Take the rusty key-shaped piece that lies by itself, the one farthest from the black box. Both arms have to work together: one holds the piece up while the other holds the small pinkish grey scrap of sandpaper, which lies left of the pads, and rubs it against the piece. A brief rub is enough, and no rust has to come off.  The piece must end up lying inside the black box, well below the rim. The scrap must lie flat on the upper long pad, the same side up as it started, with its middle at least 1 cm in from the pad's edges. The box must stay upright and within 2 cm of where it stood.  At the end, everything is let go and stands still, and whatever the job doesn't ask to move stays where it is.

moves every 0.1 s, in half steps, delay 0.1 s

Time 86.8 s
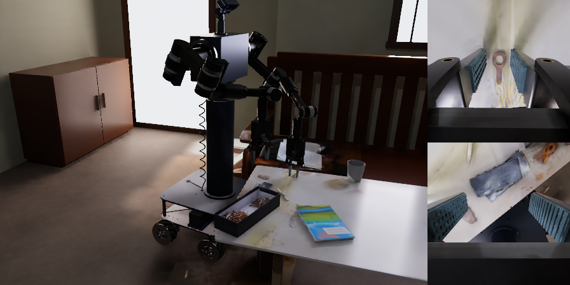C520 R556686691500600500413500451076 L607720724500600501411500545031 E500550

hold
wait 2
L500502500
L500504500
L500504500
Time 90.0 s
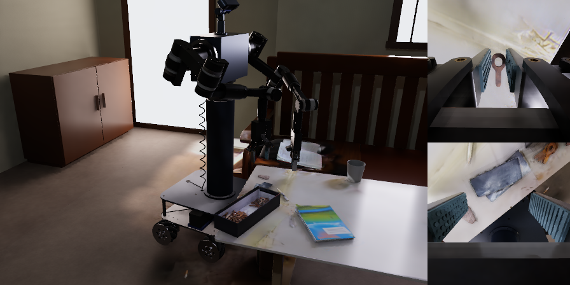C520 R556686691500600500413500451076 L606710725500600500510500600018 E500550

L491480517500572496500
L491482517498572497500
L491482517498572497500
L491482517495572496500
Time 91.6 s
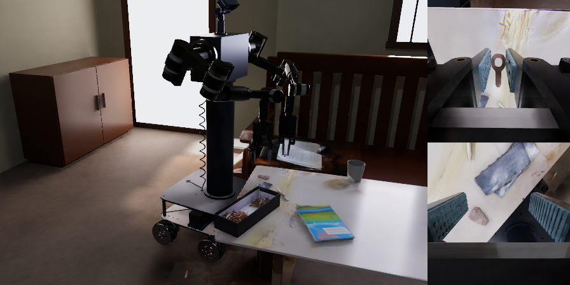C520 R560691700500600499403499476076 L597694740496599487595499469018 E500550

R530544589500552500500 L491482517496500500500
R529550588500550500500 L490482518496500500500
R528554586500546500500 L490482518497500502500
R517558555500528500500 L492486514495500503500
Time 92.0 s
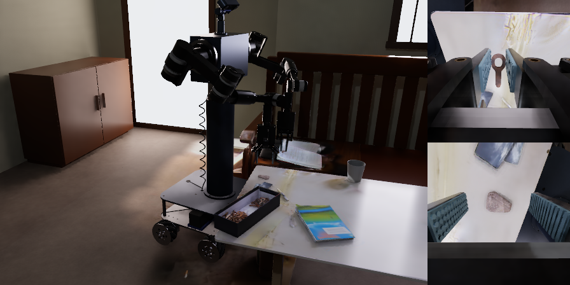C520 R567701717499600499401500516076 L595689743495599484595499469018 E500550

R506560526500512500500 L493488511
R501546513 L496492509496500500500
R499532503 L497496506
R498516501
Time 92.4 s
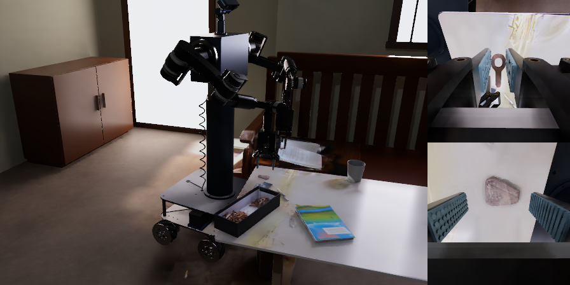C520 R569712723499600499403500526076 L593687745494598481595500469018 E500550

R498504501
hold
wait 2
R498512501
R498522504500502500500
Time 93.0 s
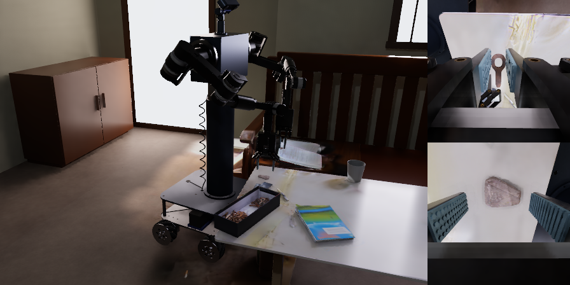C520 R569713723499600499403500526076 L593687746494598480595499469018 E500550

R495532503
R496540505502502499500
R496536505
R495530503500502500500
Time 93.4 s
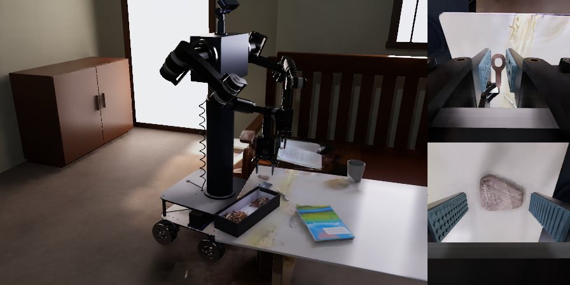C520 R568720724500600500404500528076 L593687746494598481595499469018 E500550

R497520502
R497514502
R500508500
hold
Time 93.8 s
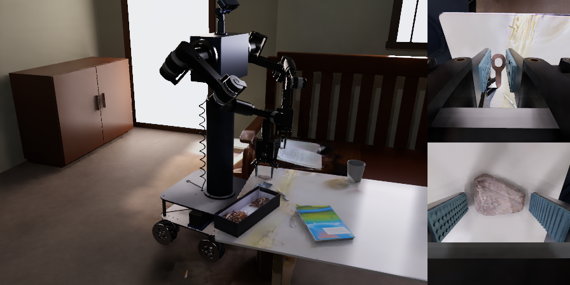C520 R567724724500600499404500528076 L593687746494598481595499469018 E500550

hold
hold
R500502500
R500504500
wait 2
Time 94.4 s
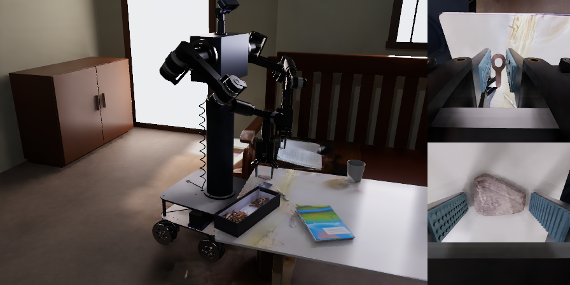C520 R568724724500600499404500528076 L593687746494598481595499469018 E500550

hold
hold
R500504500
R500506500
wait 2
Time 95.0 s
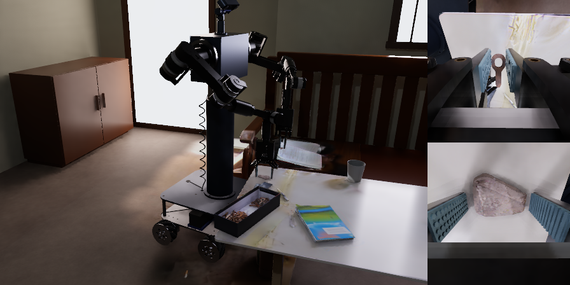C520 R568724724500600499404500528076 L593687746494598481595499469018 E500550

hold
hold
R500498500500502500495
R500496500500502500495
R500496500500500500495
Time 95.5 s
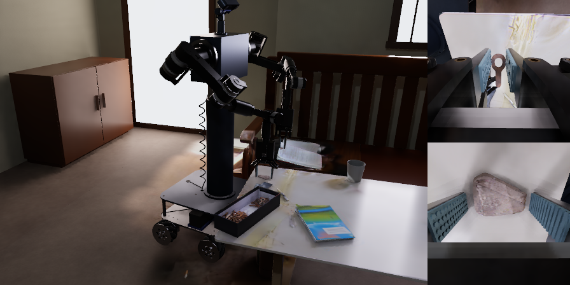C520 R567724724500600500404500528074 L593687746494598481595499469018 E500550

R500496500500500500495
R500498500500500500495
R500500500500500500495
R500500500500500500495
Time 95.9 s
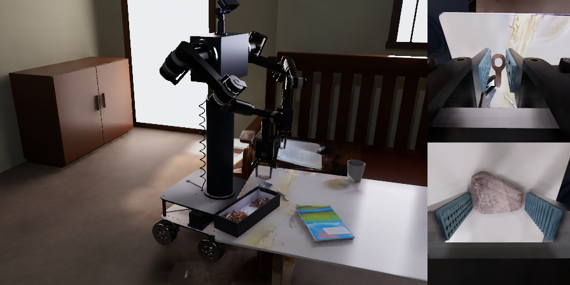C520 R567723725500600500404500528067 L593687746494598481595499469018 E500550

R500502500500500500495
R500502500500500500495
R500502500500500500495
R502502499500500500495
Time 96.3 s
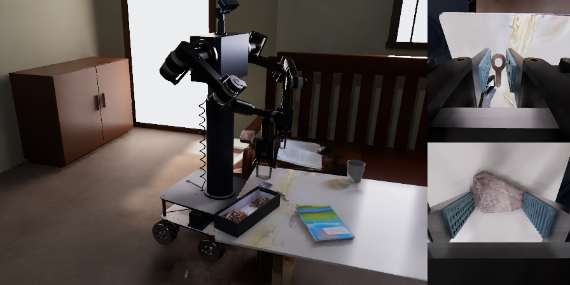C520 R567723725500600500404500528062 L593687746494598481595499469018 E500550

R500500500500500500495
R500500500500500500508
hold
hold
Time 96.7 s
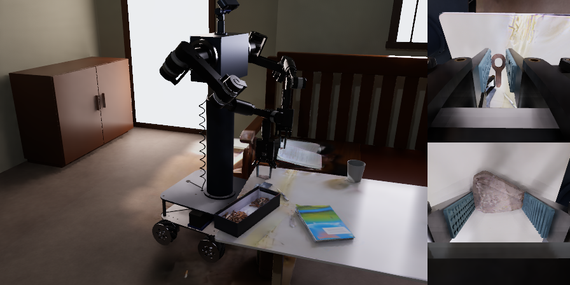C520 R567723725500600500404500528061 L593687746494598481595499469018 E500550

R500470500500500500504 L500500500495500503504
R500440500 L502500499490498503500
R515420498522500494500 L502502499492498502500
R528408500541500487500 L500502500492500502500
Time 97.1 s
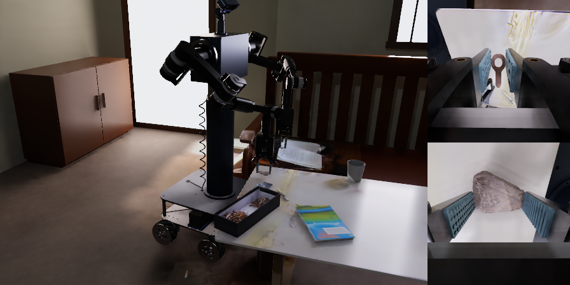C520 R567715726500600504404499528061 L594686745494597476595499470018 E500550

R535420496547502486500 L500502500492500502500
R537436492549504485500 L500502500492500502500
R535440496551504484500 L500500500490500503500
R535442496552504486500 L501500502490498503500
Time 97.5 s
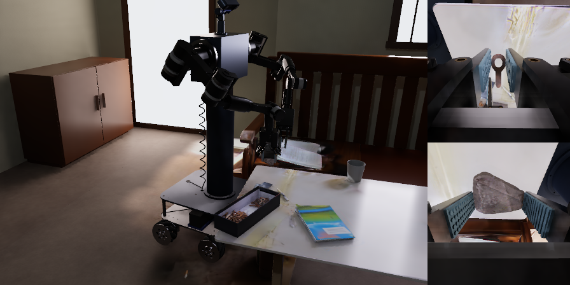C520 R575698726511592538404500527061 L594686745492595470595499470018 E500550

R534442499551504488500 L501502502492498502500
R535440500551506488500 L500502500493500504500
R535440500551506488500 L500502500493500504500
R535442500553504487500 L500502500492498502500
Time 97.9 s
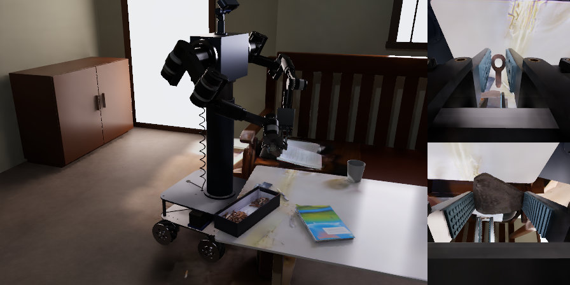C520 R583684727521569570404501528061 L594686745489593464595499470018 E500550

R533464517542504492500 L500500500492500502500
R531488533529504494500 L500500500490500503500
R520502537514502496500 L500502500490498503500
R509512532 L501502502492500502500
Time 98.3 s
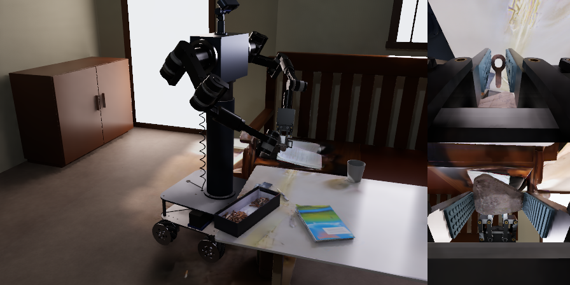C520 R589678730527546585405501530061 L593686744488590458595499470018 E500550

R504508519
R501502506
hold
hold
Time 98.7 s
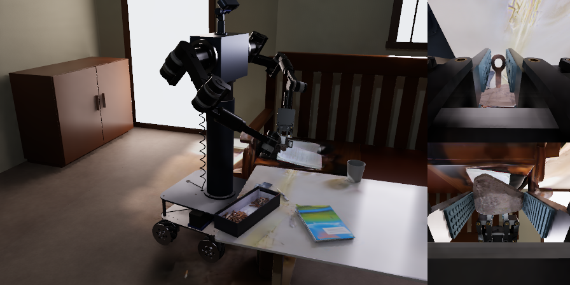C520 R590679734527545585405500530061 L594686745487589456595499470018 E500550

hold
R499500503
R500502504
hold
R500502504
R500502504
R500502504
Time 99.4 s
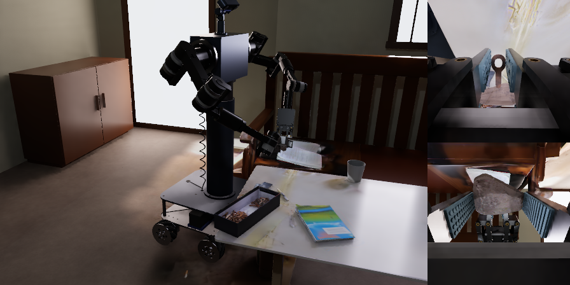C520 R590679734527545585405500530061 L594686745487589456595499470018 E500550

R502504503
R502504503
R500502504
R500502504
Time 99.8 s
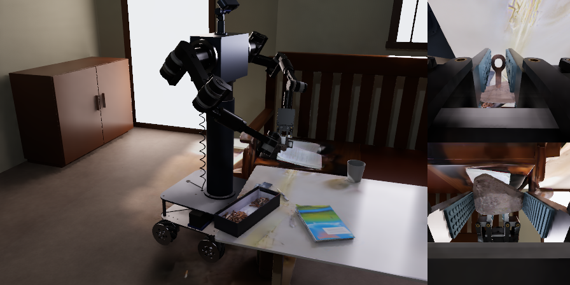C520 R591679735527545585405500530061 L594686745487589456595499470018 E500550

R500502504
R500502504
R500502504
R502504503
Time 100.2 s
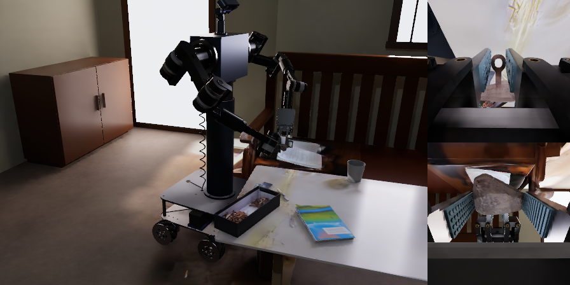C520 R591680736527545585405500530061 L594686745487589456595499470018 E500550

R502504503
R500500500
R500500500
hold
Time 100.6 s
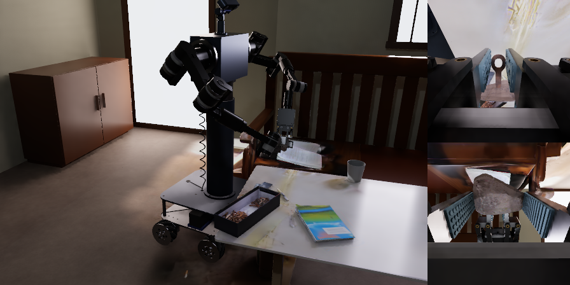C520 R591680736527545585405500530061 L594687745487589456595499470018 E500550

R500500500
hold
R510500497
R520500495
R522502494
R519502496
R493500504
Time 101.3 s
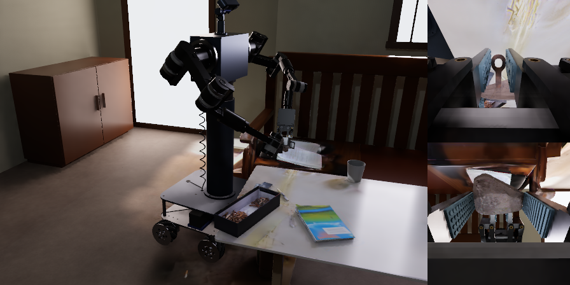C520 R594681735526545585405500530061 L594687745487589456596499471018 E500550

R469500511
R462504511
R459502513
R475502505
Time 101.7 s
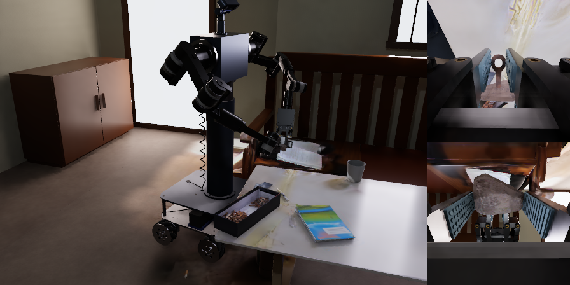C520 R590680737528546585405501531061 L593687746487589456595499470018 E500550

R495502499
hold
hold
R516502495
R533502490
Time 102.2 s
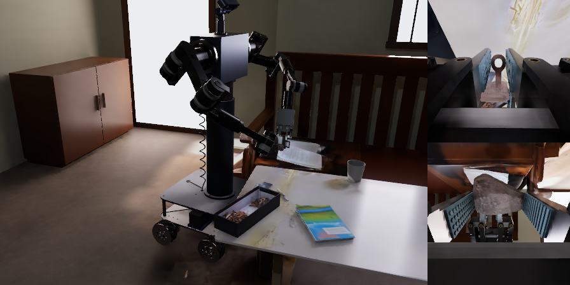C520 R588680738527545585405500530061 L593687746487589456595500470018 E500550

R540500488
R542498489
R507498500
R474500511
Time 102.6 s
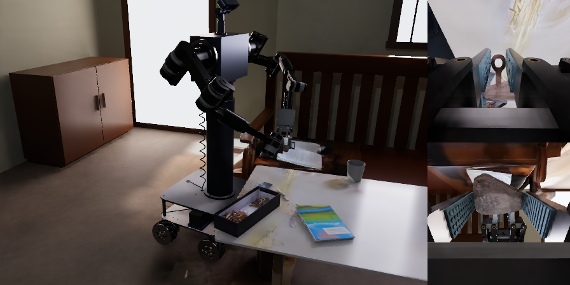C520 R594681736527546585405500530061 L594687746487589456596500470018 E500550

R461504509
R459504510
R495502499
R528502488
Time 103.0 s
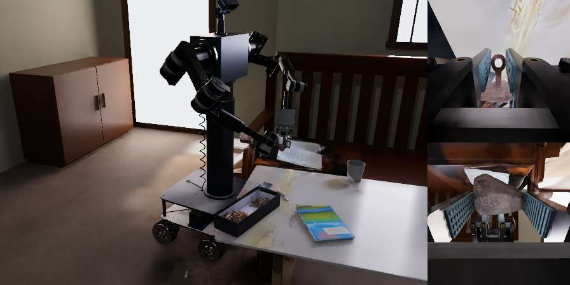C520 R588680737527545585405500530061 L593687746486589456595500470018 E500550

R538498489
R542498489
R507498500
R474500511
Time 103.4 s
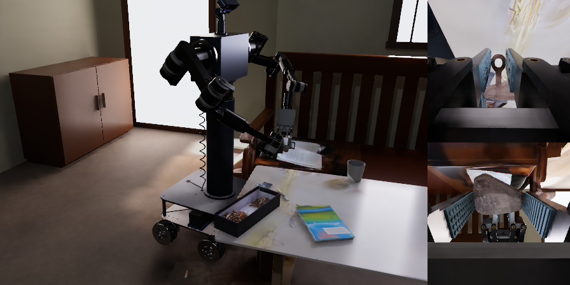C520 R594681735527546585405500530061 L594687746487589456596500470018 E500550

R462502511
R460504512
R493504500
R528502488
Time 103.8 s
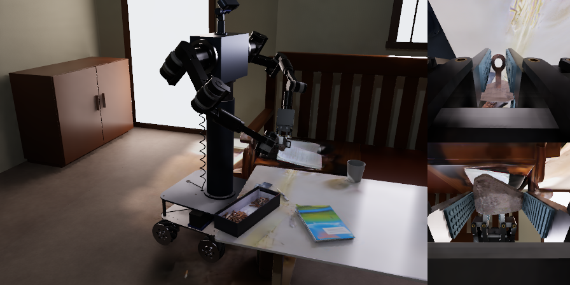C520 R589680737527545585405501531061 L593687746486589456595500470018 E500550

R522498494
R506500499
hold
hold
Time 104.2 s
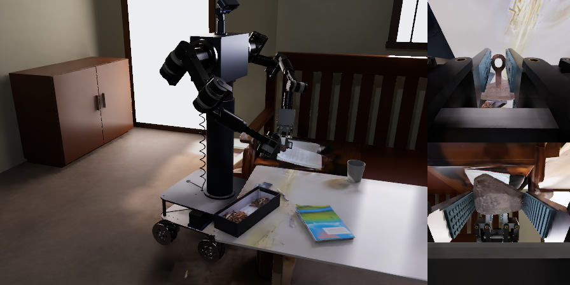C520 R591681736527546585405500530061 L594687746487589456596500471018 E500550

L497500499500500500508
hold
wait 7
R503494505
R505486509
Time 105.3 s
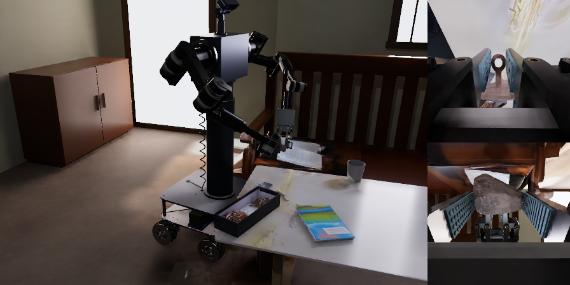C520 R591681737527546585405500530061 L594687746487589456596500471018 E500550

R504480511
R505478516
R506478515
R506482515
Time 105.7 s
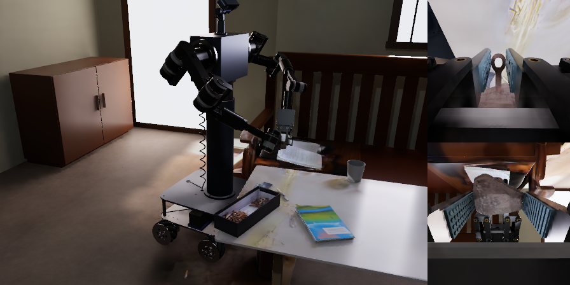C520 R591677739527546585405500530061 L593687746487589456596500471018 E500550

R494480482497500499500
R481478448496500500500
R463516422471500510500
R449554405446500518500
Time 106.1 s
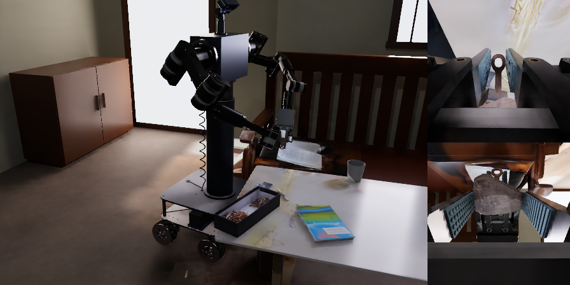C520 R589674734526550582405499530061 L593687745487589456596500471018 E500550

R446564402436498514500
R447566403436496514500
R448568401437496516500
R447566403437498516500
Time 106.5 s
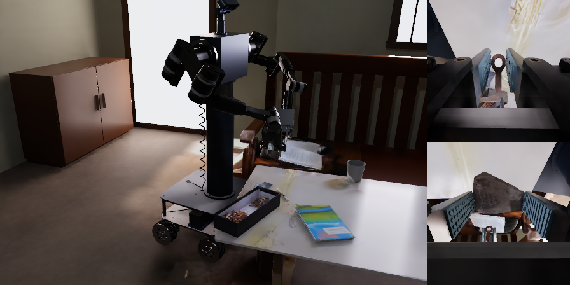C520 R576688713515584552405498531061 L593687745487589456596500471018 E500550

R448562408440498517500
R447562410441496518500
R459564434454498513500
R471566455468498509500
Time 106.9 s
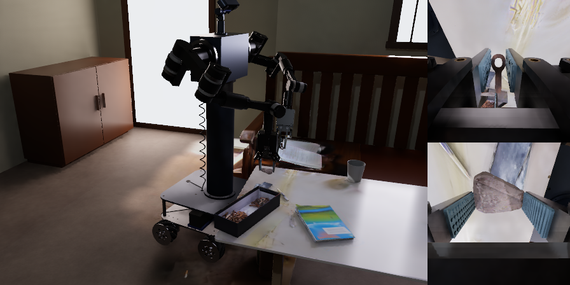C520 R566701693503599510405500531061 L593687745487589456596500471018 E500550

R486552480485498506500
R496538498
R498518501
R498504501
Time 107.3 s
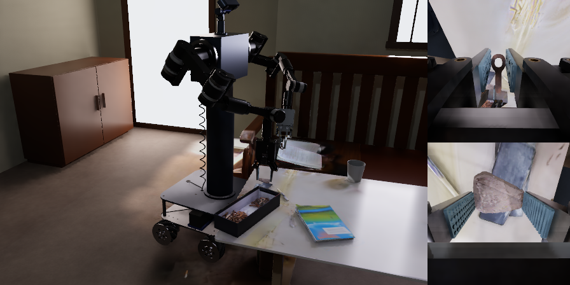C520 R563711689499600500405499530061 L593687745487589456596500471018 E500550

hold
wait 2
R500514500
R498528501
R497536502
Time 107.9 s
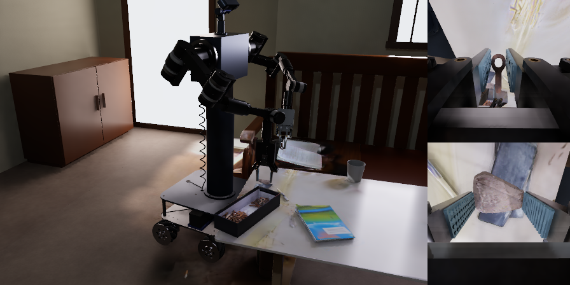C520 R563713689499600500405499530061 L593687745487589456596500471018 E500550

R498538501
R498528501
R499518503
R499510503
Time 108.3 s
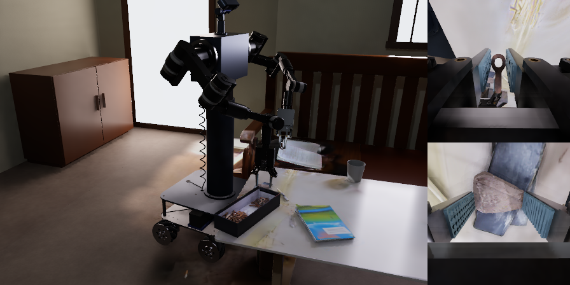C520 R562719689499600500405499530061 L593687745487589456596500471018 E500550

hold
hold
hold
R500500500499500498518 L501504486
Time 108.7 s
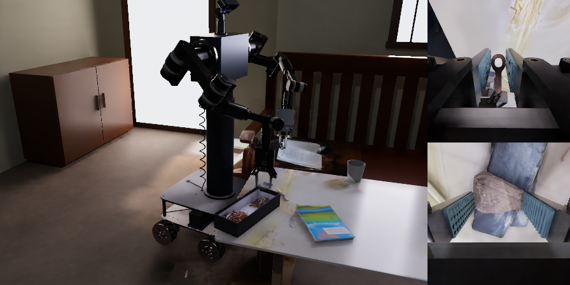C520 R562720689499600500405499530061 L593687745487589456596500471018 E500550

R500500500499500498518 L500504472500498500500
R500500500500500500515 L501504458
R502502499500502500505 L501506446500496500500
R500484500 L498506441
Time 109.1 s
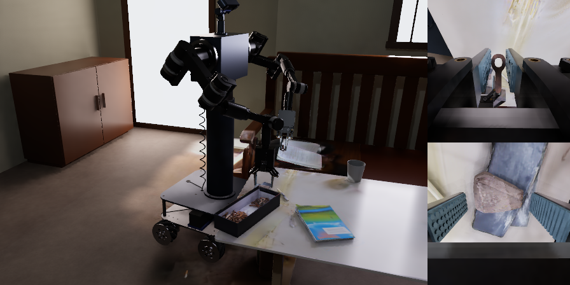C520 R562720689500600499405500530077 L593687738487588455596500472018 E500550

R500466500 L498506441500498500500
R500448500 L498506441
R501434497 L495506440500498500500
R500430496 L498506441500496500500
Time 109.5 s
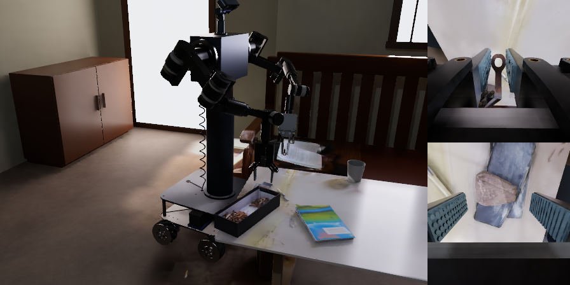C520 R562712690500600500405500530077 L593689725488588455597500475018 E500550

R495430491 L499506440
R484434481 L498506441500496500500
R477440472 L498506441
R466452462 L499506443500498500500
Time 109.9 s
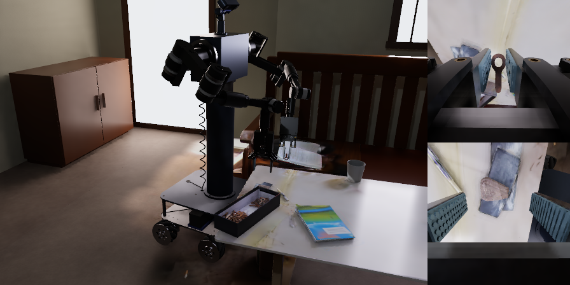C520 R559698687500600500405500530077 L594690713490589455598500478018 E500550

R460462456 L498506441500496500500
R455470452 L497506439
R453474449 L496506442500498500500
R458478457 L497504451500496500500
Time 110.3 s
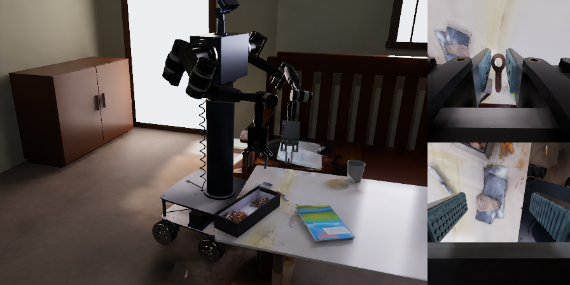C520 R550689679500600500405500530077 L594692701491589455598500481018 E500550

R465484465 L496504458
R478490474 L497504472
R486494485 L499502482
R493498492 L499502491
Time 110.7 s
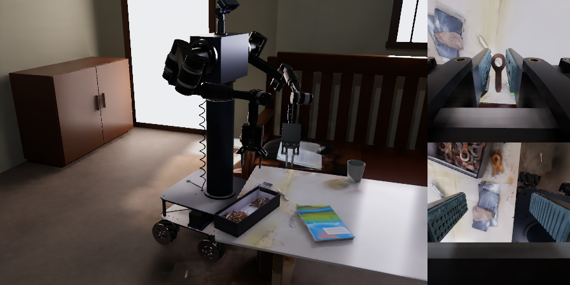C520 R543686672500600500405500531077 L593692693492589455598500482018 E500550

hold
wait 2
B502495494
B502490489
B503486484
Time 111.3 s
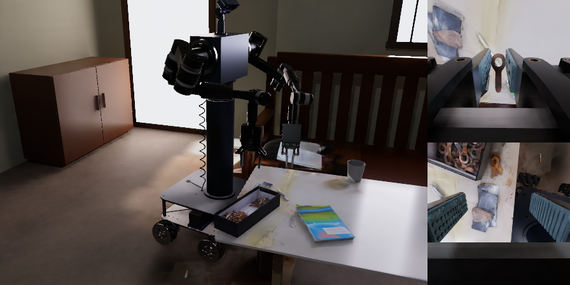C520 R543686671500600500405500531077 L593692692492589455598500482018 E500550

B503483482
B503482481
B503482481
B502481481
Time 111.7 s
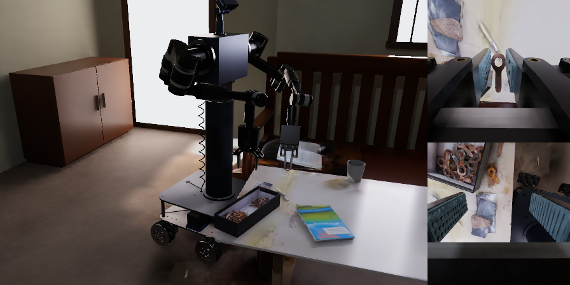C520 R538686666500600500406500534077 L589692685490589455598500478018 E500550

B502481481
B501481481
B501481480
B501481480
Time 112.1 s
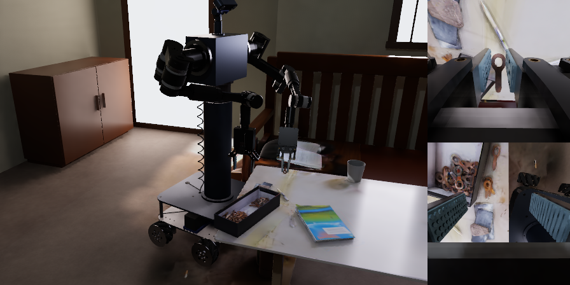C520 R533686660500600500407500537077 L585692677489589456597500475018 E500550

B501482481
B502482480
B502482481
B502481481
